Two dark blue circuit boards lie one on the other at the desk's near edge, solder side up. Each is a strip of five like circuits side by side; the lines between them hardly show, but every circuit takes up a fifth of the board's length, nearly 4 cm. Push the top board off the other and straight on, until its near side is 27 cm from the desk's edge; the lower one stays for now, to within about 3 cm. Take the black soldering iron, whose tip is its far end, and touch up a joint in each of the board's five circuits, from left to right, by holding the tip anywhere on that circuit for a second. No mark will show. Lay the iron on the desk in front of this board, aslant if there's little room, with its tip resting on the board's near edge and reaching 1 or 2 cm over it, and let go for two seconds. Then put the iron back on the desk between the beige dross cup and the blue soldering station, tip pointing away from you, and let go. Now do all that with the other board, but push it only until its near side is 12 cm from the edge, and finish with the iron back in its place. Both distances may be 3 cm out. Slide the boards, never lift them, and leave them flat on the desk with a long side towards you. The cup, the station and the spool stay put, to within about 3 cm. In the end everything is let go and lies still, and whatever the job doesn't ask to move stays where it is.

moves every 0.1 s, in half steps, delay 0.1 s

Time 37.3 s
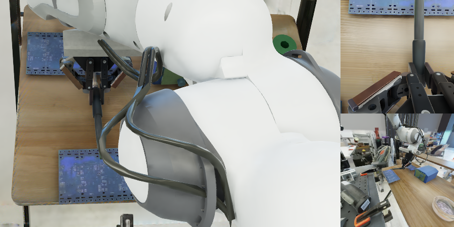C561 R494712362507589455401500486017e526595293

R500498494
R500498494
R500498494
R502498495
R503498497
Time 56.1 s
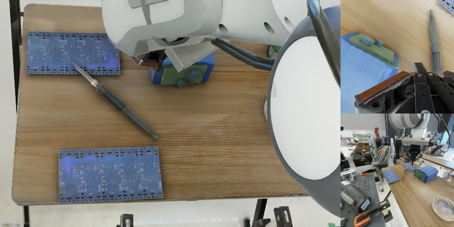C561 R520690371503600499423501437000e543553281

R479522495500494500540
R460542490501488502540
R437568486503482501540
R423588485503478503536
R421600486503476503524
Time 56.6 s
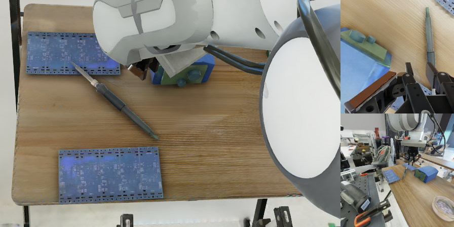C561 R514694370502600499426501433032e542555282

R422602488503476503511
R445594498503480501500
R464584506504486500500
R484568513504490500500
R497554514504494499500
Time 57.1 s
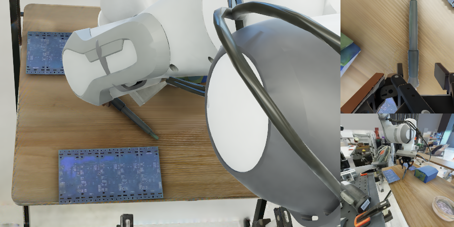C561 R502710366501600500434500425050e537564287

R503540514
R503528514
R503524512
R502522510504496499500
R502520510504496499500
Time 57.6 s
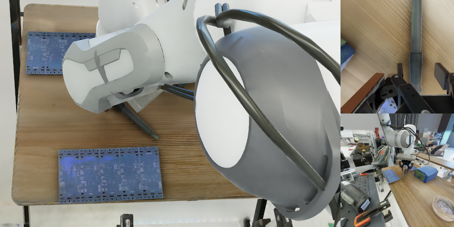C561 R502716366500600500434500425050e537569289

R503516507504496499500
R503514507504494499500
R503512507503494497500
R503510507503494497500
R503510507
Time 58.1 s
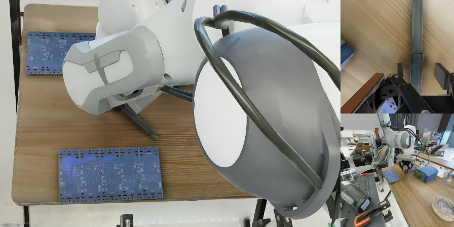C561 R502717367500600500434500425050e537570289

R503510507
R501508504
R501506502
hold
hold
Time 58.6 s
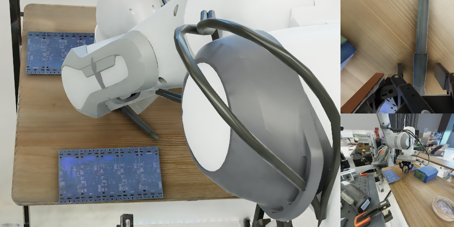C561 R502718367502600501436502423050e535571290

hold
hold
hold
hold
hold
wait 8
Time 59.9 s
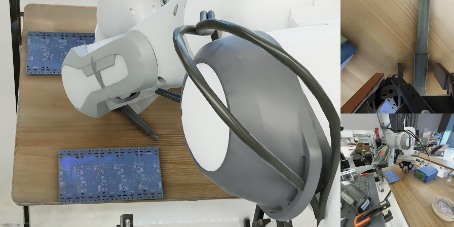C561 R502718368502600501436502423050e535571290

hold
R499498498498500501460
R499498498498500501460
R499498498498500501460
R499498498500500500466
R500494496500502500482
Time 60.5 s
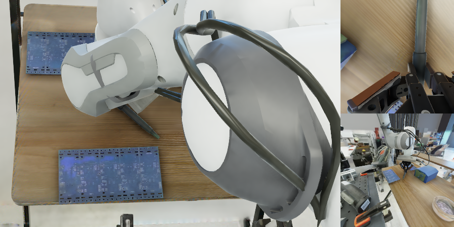C561 R502718368501600501436502423018e535571290

R500494496498502501482
R500494496498500501482
R502494495
R502494495
R500494496
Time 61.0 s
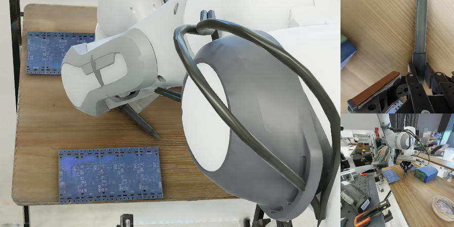C561 R502718368501600501436502423018e535571289

R500494496
R500462496
R500430496
R502386495
R507352491500502500490
R541352490499512498490
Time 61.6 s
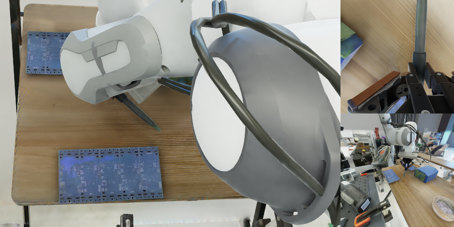C561 R502710369501600501436501424018e537566288

R575364490499522498490
R616412495497534499490
R643456502497544499490
R657488507499548498490
R658506513499552498490
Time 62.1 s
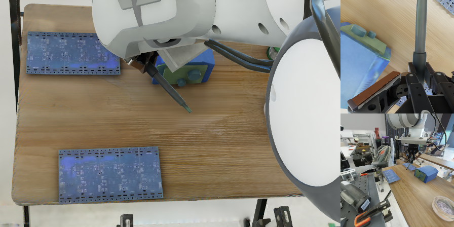C561 R518689371501600500425501434018e544552280

R652508515499552498490
R645502520501554497490
R645500524501554497490
R645498529501554497490
R636512534501550497490
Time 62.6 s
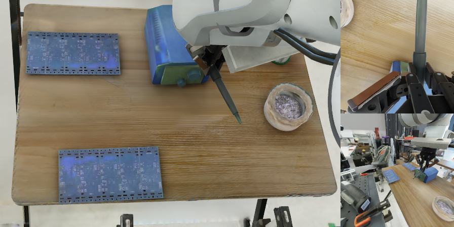C561 R548690373501600498408500461018e553552280

R629530537500548496490
R588566538499536496490
R551600538499524498490
R517622538499514498490
R500632539501510497490
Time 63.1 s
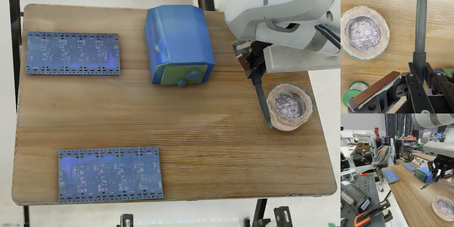C561 R568695375500600497402500482018e559557283

R498614539505508496490
R498594538505506496490
R501568534505506496490
R502548532505504496490
R503534529505504496490
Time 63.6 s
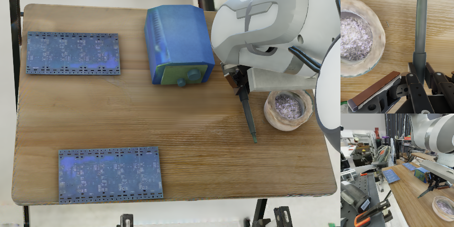C561 R568713376500600496401499483018e560569290

R502528527505504496490
R501522525505504496490
R503518523505504496490
R503516523505504496490
R502516521505504496490
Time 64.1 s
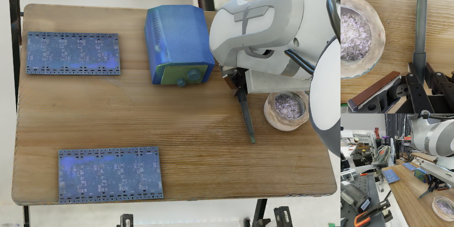C561 R568715377500600496401499484018e560572291

R502516521505504496490
R502516521505504496490
R500514517502504495490
R503512512
R505506507
R506502504
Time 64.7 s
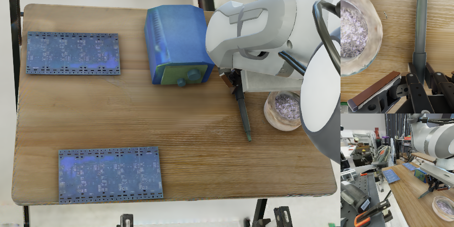C561 R567717379501600498401501486018e559574292

R506498500
R506496498
R503496497
R500496496
R500496496
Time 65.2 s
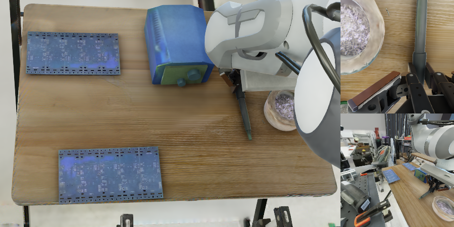C561 R568717380502600498401502486018e558575292

R500496496
R500496496
R500496496
R500496496
R499496496
R499496496
R499496496
R499496496
R499496496
R499496496
R499494496501500502540
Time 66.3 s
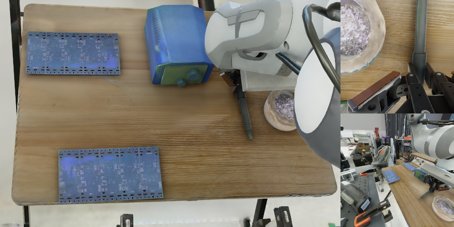C561 R568717380502600498401502485018e558574292

R499494496501500502540
R500480494501500502540
R498468490499500503540
R498428484498500501540
R497394477498500501537
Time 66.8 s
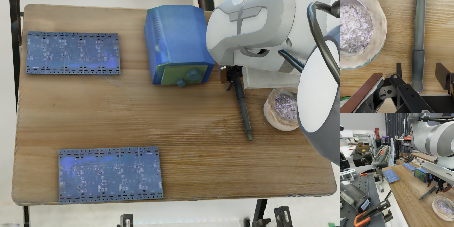C561 R568714381502600498401502486059e558572291

R475380452496500501525
R454382426494500500512
R422422395489502500500
R401460376485502500500
R390492367484502498500
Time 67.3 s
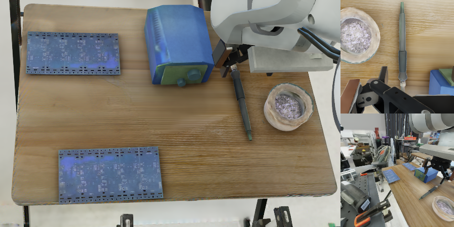C561 R562695372502600495401501486090e556556283

R388506368484500498500
R392508373484500498500
R397504380484502498500
R398500383486502497500
R398496383486502497500
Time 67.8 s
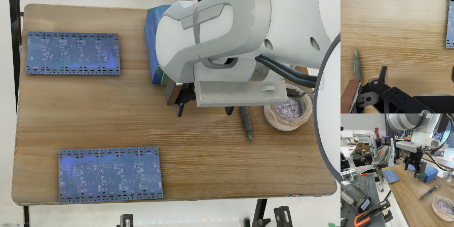C561 R540696348503598482401501487090e547547276

R398496383486502497500
R398496383486502497500
R396496384487502499500
R395496387485502500500
R402510393486504501500
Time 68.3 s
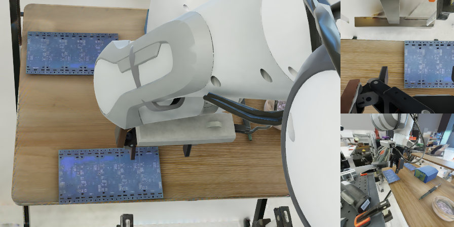C561 R521696326506596472401503487090e540542271

R407526401487506501500
R429556425491506504500
R449580447493506505500
R468598474498506505500
R479610491500506504500
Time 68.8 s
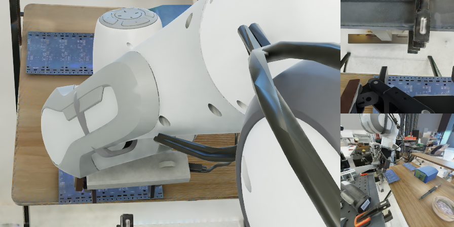C561 R508701309509593465401504486090e534543270

R484600502500506504500
R483584511500506504500
R484568519501506504500
R484558526501504504500
R486548525503504503500
